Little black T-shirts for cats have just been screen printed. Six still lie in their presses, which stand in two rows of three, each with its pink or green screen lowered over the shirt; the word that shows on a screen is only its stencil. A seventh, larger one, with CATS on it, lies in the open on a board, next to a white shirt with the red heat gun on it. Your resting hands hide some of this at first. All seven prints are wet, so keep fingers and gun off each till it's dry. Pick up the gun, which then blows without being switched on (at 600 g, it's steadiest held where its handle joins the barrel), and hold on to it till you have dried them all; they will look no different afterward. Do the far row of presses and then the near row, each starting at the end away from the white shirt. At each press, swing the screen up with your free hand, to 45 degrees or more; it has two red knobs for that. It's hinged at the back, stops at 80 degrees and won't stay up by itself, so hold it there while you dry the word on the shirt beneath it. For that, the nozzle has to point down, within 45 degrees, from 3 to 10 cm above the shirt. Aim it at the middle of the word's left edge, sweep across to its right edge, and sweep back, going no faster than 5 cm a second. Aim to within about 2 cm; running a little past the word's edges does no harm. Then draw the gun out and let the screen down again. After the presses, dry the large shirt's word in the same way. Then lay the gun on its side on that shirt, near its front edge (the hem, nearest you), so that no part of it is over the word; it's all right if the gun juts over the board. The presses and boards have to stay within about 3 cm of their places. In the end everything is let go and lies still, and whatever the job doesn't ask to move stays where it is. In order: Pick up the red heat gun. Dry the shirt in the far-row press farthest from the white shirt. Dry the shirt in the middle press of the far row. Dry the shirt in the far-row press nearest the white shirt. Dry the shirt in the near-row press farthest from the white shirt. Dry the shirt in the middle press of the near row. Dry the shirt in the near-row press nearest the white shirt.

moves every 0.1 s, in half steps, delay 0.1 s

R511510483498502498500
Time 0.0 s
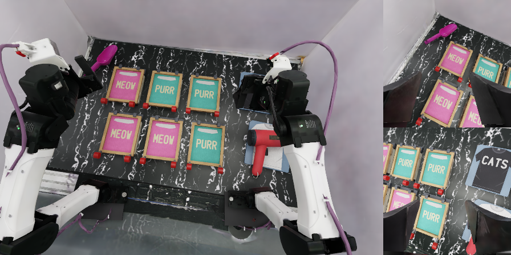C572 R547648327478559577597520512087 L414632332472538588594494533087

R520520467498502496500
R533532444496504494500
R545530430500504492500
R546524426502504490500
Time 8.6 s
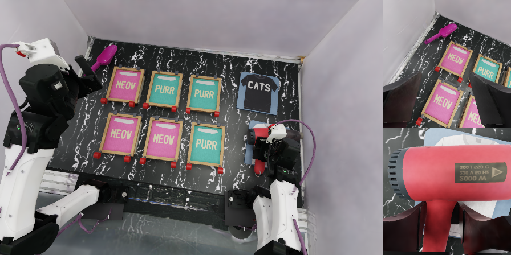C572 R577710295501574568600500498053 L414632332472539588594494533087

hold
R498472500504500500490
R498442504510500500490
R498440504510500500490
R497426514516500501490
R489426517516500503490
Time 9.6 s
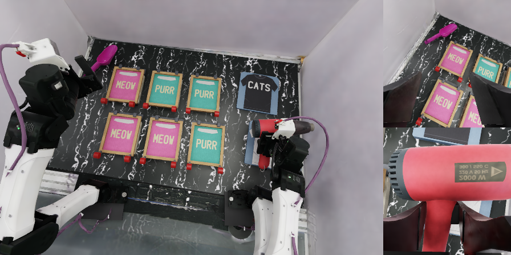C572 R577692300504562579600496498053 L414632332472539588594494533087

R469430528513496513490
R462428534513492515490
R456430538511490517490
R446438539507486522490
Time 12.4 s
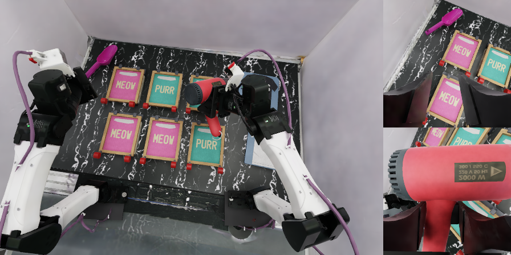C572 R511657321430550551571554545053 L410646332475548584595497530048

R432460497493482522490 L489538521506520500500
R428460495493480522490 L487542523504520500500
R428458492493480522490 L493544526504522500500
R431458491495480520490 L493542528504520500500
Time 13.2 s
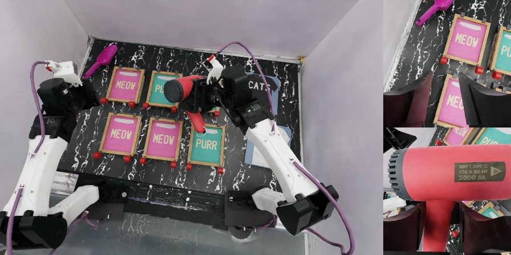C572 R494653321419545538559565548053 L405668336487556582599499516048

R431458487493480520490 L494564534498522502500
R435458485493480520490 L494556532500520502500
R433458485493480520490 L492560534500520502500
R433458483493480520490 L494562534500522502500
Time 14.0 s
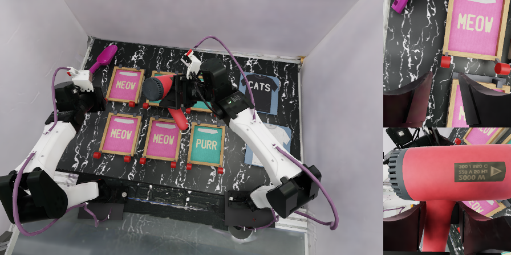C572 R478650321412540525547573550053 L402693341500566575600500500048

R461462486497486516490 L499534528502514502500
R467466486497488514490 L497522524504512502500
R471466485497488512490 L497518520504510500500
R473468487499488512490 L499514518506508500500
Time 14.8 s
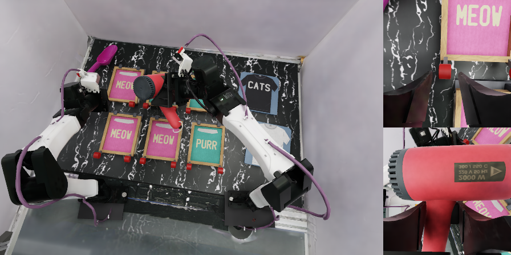C572 R472648321410537522543576550053 L402702345505569573600501493048

R475470485498490510490 L499508516504506500500
R481472483498490510490 L499502514506506500500
R485474485498490510490 L499498512506504500500
R487474487498492510490 L499492512506502500500
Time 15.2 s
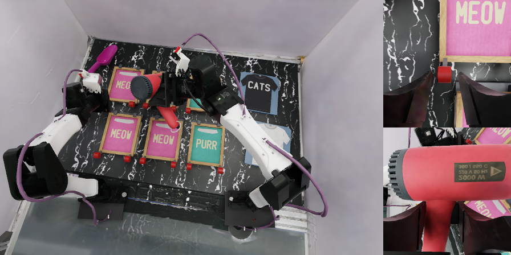C572 R470647320409536520542576550053 L403705346506570572600501491048

R489474488498492510490 L498494510
R489474488498492510490 L498494508
R489476488500492508490 L498494508
R492480490500494506490 L498496508
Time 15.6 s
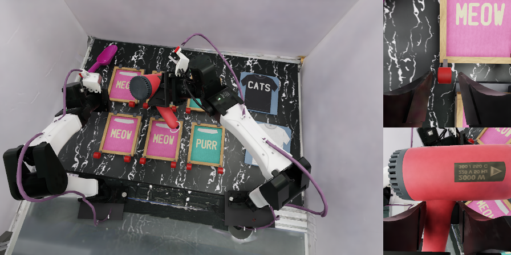C572 R470646320408535519539577550053 L403705346506569572600501490048

R496488494 L498496506
R498498496 L498498504
R502504500
R502506502
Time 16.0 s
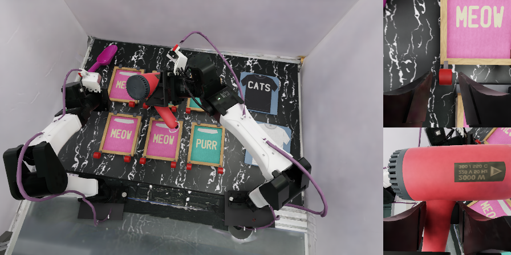C572 R468643318407532517536578551053 L402704347507568573600501490048

R502506502
R502506502
R502506502
R502506502
R502506502
R502506502
R502506502
R502506502 L500498500500500500469
R502506502 L500500500500500500469
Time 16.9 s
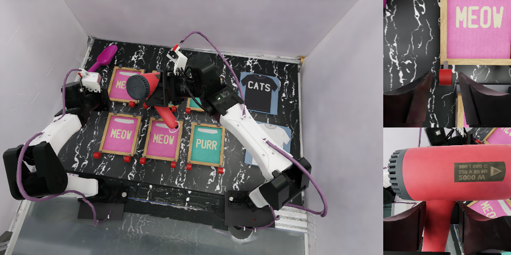C572 R468643318407532517536578551053 L402704347507568573599501490044

R502506502 L500498500500500500478
R502506502
R502506502
R502504500
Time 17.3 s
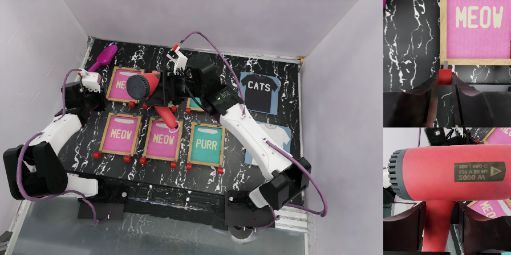C572 R468643319407532517536578551053 L402704347507568573599501490020

R488506503498498502490 L500482502500500498507
R476508505 L500466502
R464510508496496506490 L501436512
R454502508498494510490 L501412518
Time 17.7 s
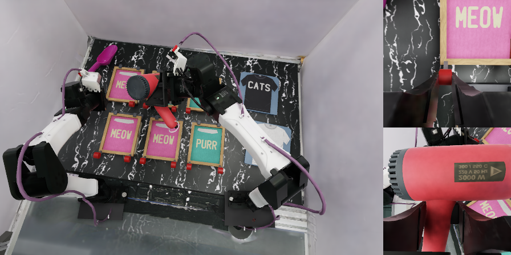C572 R468646319407534516537579549053 L402704347507568573599501490020

R450488506501494514490 L503392526504500500500
R446474509505494518490 L504382536510500500500
R444464509507494520490 L504376548512500501500
R444464509507492522490 L505376554514498501500
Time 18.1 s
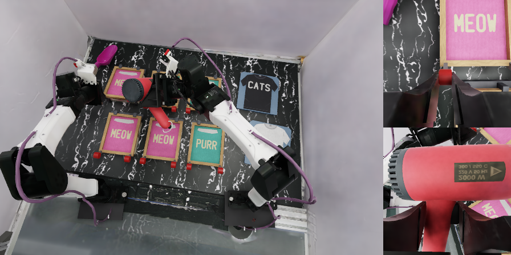C572 R461652320407534513536581546053 L403694350509571570599499488020

R442468507507492522490 L505382564514498501500
R442474505505492522490 L505406562508498502500
R440474503503490522490 L505428556
R438474501505490522490 L505436562
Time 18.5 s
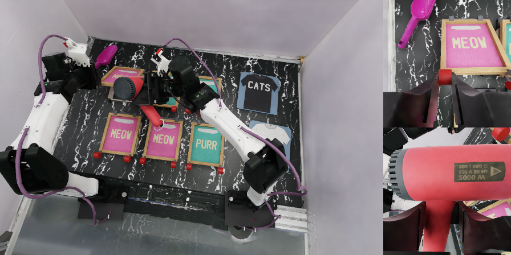C572 R454653322405530511531583546053 L404677360510565575599499488020

R436470501505490524490 L505438568502496502500
R438468499507488526490 L505442570
R438468499507488528490 L505452572
R436468499507488530490 L508458578
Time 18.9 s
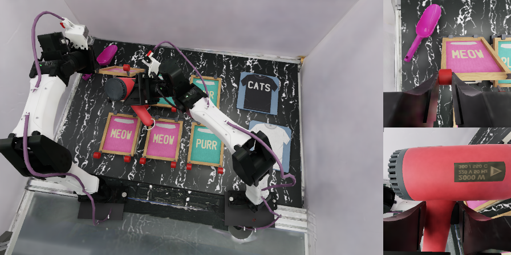C572 R445657323404526507526586545053 L405668371510564576599499487020

R436468499507488530490 L508462576500496502500
R428472499510488532490 L505474568
R420474500510488536490 L505482558
R418476498512488537490 L502490534
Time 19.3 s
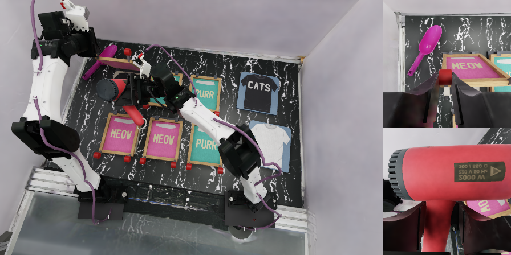C572 R435661325402518504518588544053 L407662385510563577599499487020

R424476496510488538490 L501496514
R444466495510490534490 L498500494496496502500
R458456494512492531490 L498500492
R466446498514494531490 L498500492
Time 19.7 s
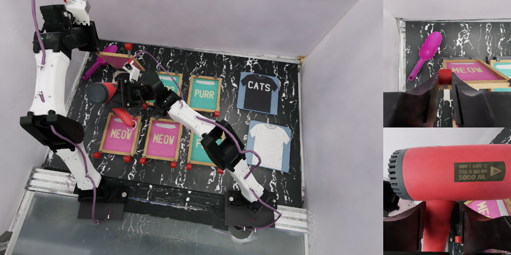C572 R425668325401510499509589544053 L407661389511563577599499487020

R470438497516496531490 L500500492
R472440497515498529490 L500500492
R482446495511498523490 L500500494
R482450493511498521490 L498500496
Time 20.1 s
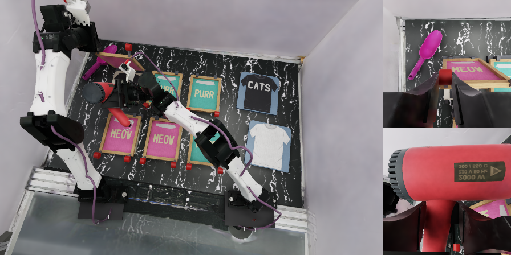C572 R420668325400503497501589545053 L407662389510564577599499488020

R484454495509498522490 L500498496
R482456497511500521490 L500498496
R482458497509500522490
R482458497509500522490
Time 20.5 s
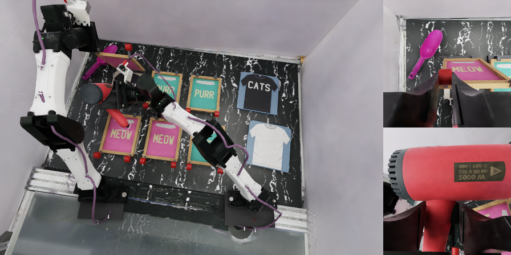C572 R418669325400499495497589545053 L407662388509564576599500488020

R486454499509500520490
R492448498509502518490
R496444498509502516490
R498442498511502515490
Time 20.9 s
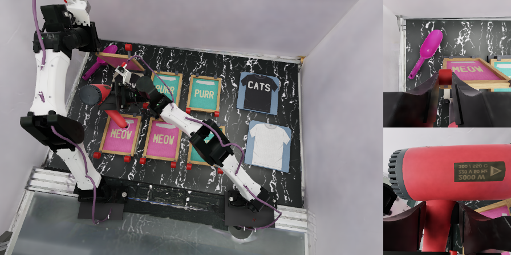C572 R416671325400497494495589545053 L407662388509564576599500488020

R498442498511502515490
R500442498511502515490
R500446498509502516490
R500456498509502512490
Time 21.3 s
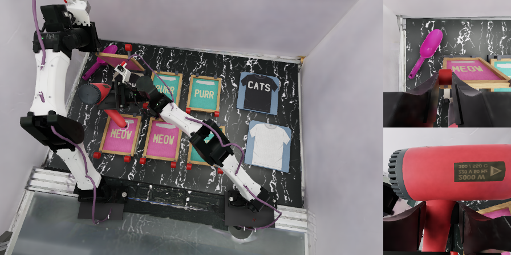C572 R416669325400495494493588546053 L407662388509564576599500488020

R500466498504502508490
R500476500504504506490
R500482502
R502486504
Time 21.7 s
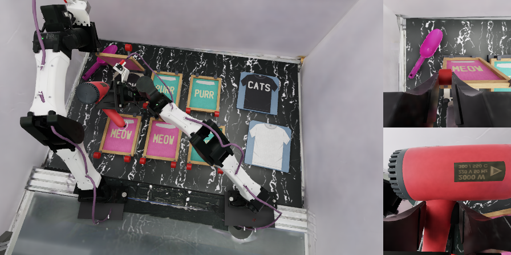C572 R415666324401491494489587549053 L407662388509564576599500489020

R502488504
R504490504
R504490502
R504490500
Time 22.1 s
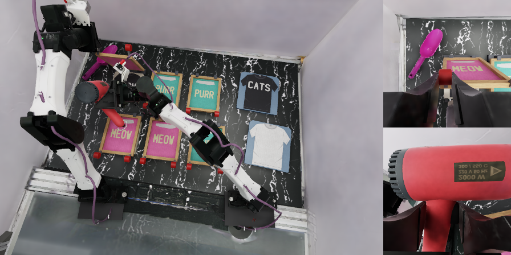C572 R415665324401490495489586549053 L407662388509564576599500489020

R504492500
R504492498
R504492498
R504496498
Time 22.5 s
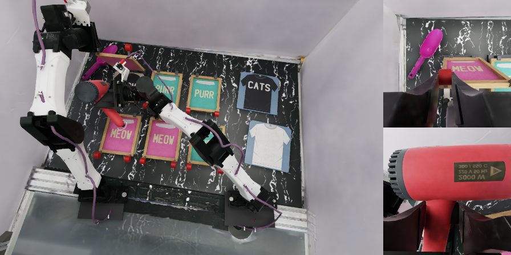C572 R415665325401490495489586549053 L407662388509564576599500489020

hold
R500510502
R498516500
R498516500
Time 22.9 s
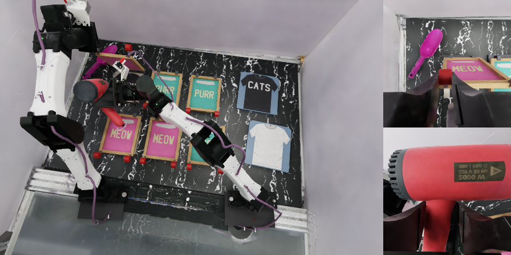C572 R415662324401489495488586550053 L407662388509564576599500489020

R498516502
R498516502
R498514502
R498512500
R506512508496498496490
R515512515494498496490 L500500500
R521510519492496496490
R525510523488494497490
R531510527486494495490
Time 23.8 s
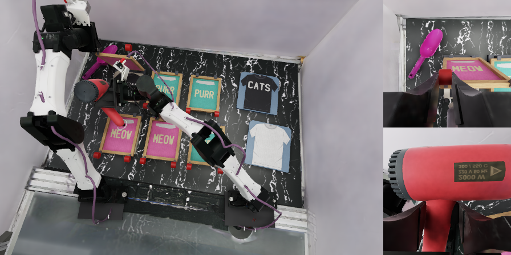C572 R416663324401490495488586549053 L407662388509564576599500489020

R531508529486496495490
R531508525486494495490
R529508521486494495490
R529508515486492495490
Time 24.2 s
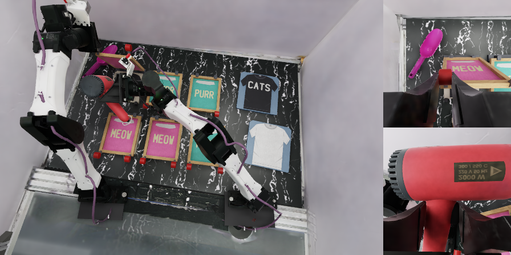C572 R420662329401490495489588546053 L407662388509564576599500489020

R527508515486492495490
R529506515486492495490
R531506515486492495490
R531506517486492497490
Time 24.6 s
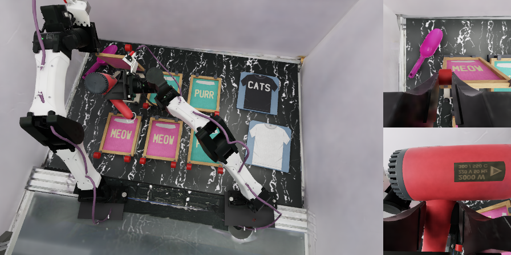C572 R424662331401491494489590542053 L407662388509564576599500489020

R531506517486492497490
R531504515486492497490
R531504513488492497490
R531504513488492497490
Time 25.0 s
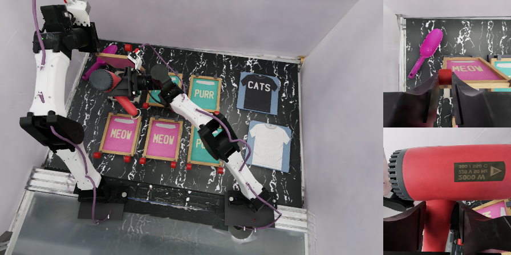C572 R428662334401491492489592538053 L407662388509564576599500489020

R531504513488492497490
R531502513488492497490
R531502513490492496490
R531502513490492496490
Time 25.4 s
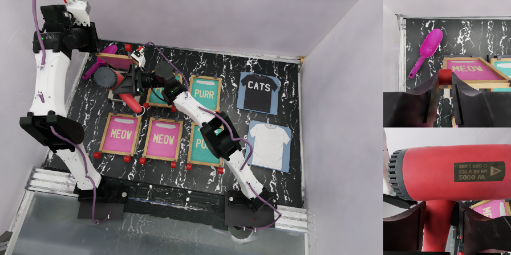C572 R431662336401492491489594534053 L407662388509564576599500489020

R531500513490492496490
R531500511490492496490
R531500511488492497490
R531500511488492497490
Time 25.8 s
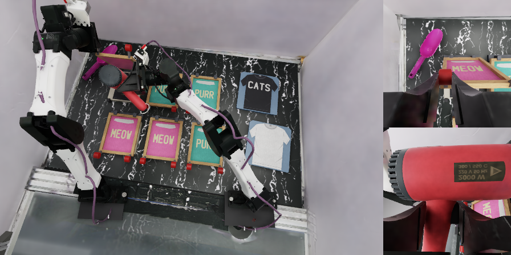C572 R435662337401493489490595531053 L407662388509564576599500489020

R531500511488492497490
R524500507492494496490
R522500507492494496490
R520502507492494496490
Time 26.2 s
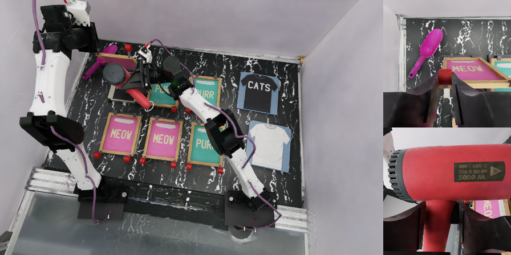C572 R438662339401493487490596528053 L407662388509564576599500489020

R520500505490494496490
R522500507490494496490
R524500509490494496490
R524500509492496496490
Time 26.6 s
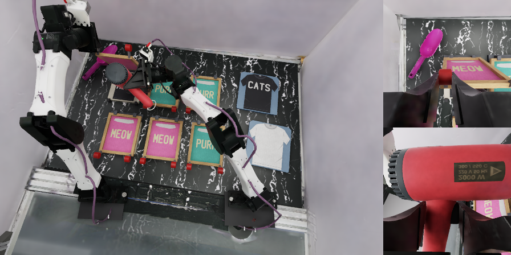C572 R440662339401494485490596526053 L407662388509564576599500489020

R518500507492496498490
R512502505494498498490
R508502504494498498490
R506504502494498496490
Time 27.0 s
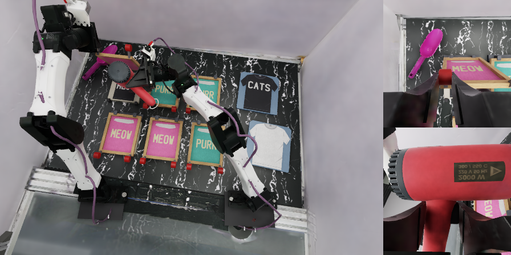C572 R442661340401494485490596525053 L407662388509564576599500489020

R506504502492498496490
R506504504492498496490
R506504504494498496490
R504504506
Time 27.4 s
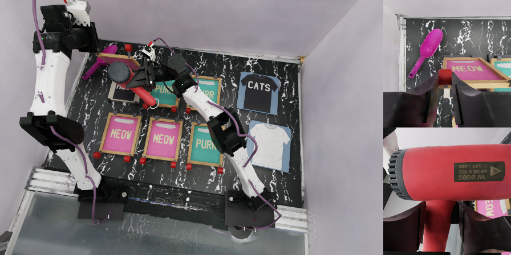C572 R443661340402494484490597524053 L407662388509564576599500489020

R502504504
R498504504
R496504502
R496502500
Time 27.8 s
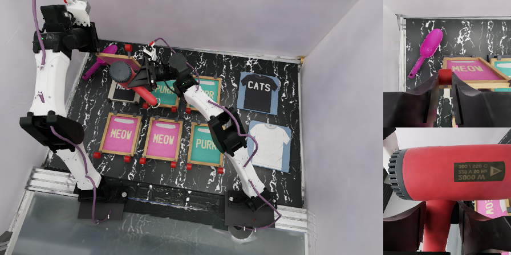C572 R443662340402494484491597523053 L407662388509564576599500489020

hold
hold
hold
hold
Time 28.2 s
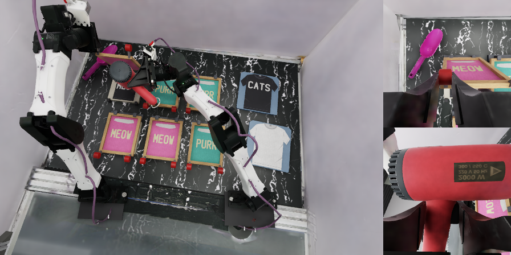C572 R443661341401495484491597522053 L407662388509564576599500489020

R498504500
R498506500
R498506500
R490506496502502502490
R484506495504502502490
R480504493506504504490
R474504493508506504490
R468504492510508506490
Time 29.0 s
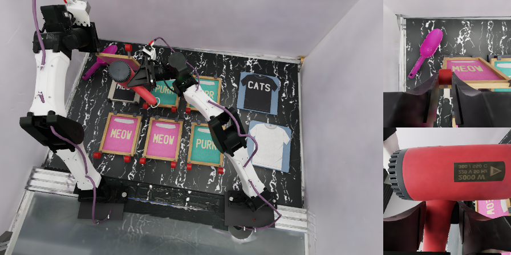C572 R443661340402494484491597523053 L407662388509564576599500489020

R466502492512508505490
R468502494512510505490
R470502495512510505490
R470502497512512505490
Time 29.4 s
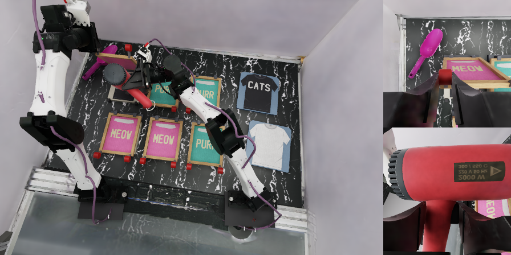C572 R439661338402494484490596526053 L407662388509564576599500489020

R472500497512512505490
R470500497512512505490
R470500495512510505490
R470498493512510505490
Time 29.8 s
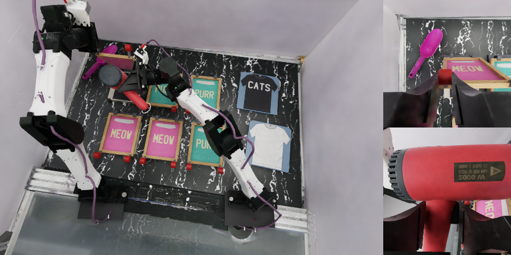C572 R435661336401493486489595530053 L407662388509564576599500489020

R470498491512510505490
R470496491512510505490
R470496491512510505490
R470496491512510505490
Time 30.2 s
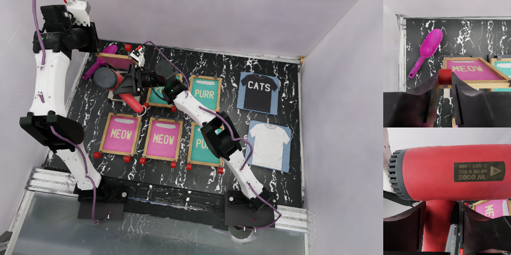C572 R431661334401492487488593534053 L407662388509564576599500489020

R472494491514510505490
R472492491514510505490
R471490489514510507490
R471488489514510507490
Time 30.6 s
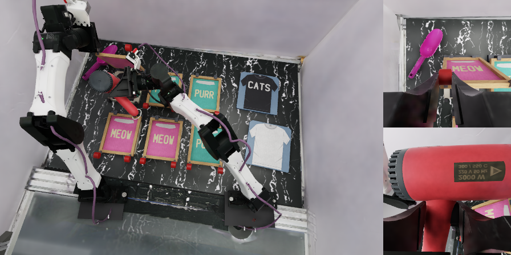C572 R427662332401492489489592537053 L407662388509564576599500489020

R471486487516510507490
R471486485516510507490
R471486485518510509490
R471484485518510509490
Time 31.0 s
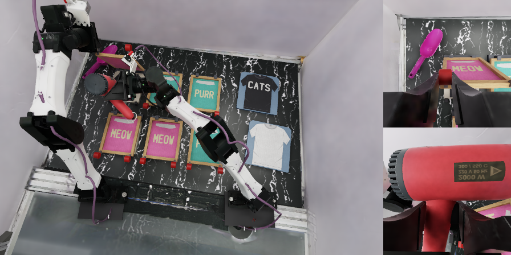C572 R423662329401492491489591541053 L407662388509564576599500489020

R471486483520508509490
R471488481520508509490
R471492479522508507490
R469496477524508507490
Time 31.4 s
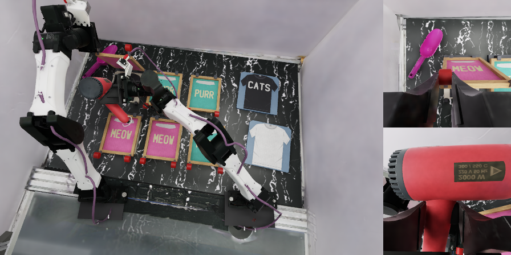C572 R419662326401491492488588545053 L407662388509564576599500489020

R469500477524508507490
R469502475526508507490
R471504475526506507490
R495492478520504505490 L502498502
